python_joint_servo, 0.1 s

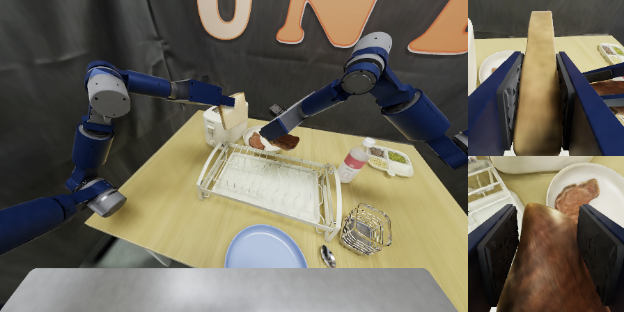R joints -6 68 34 -97 60 90 21, 582 -121 195, 59 31 -74, 63 -76 19, 36. L joints -143 -94 130 -110 -33 80 -33, 599 14 289, 54 -74 -41, -68 -67 30, 18. Torso joints 323. Base. Head 0 44. Camera 118 -1 512, 72 -1 -69, 0 -100 1
right.servo_j([-0.097, 1.190, 0.588, -1.698, 1.042, 1.573, 0.374])
right.gripper.move(0.036)
left.servo_j([-2.501, -1.637, 2.265, -1.918, -0.570, 1.401, -0.578])
left.gripper.move(0.018)
torso.move(0.323)
base.move(0.000, 0.000, 0.000)
head.move(0.000, 0.767)

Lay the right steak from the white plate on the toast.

right.gripper.move(0.000)
left.gripper.move(0.015)
base.move(-0.010, 0.001, -0.014)
head.move(0.000, 0.765)
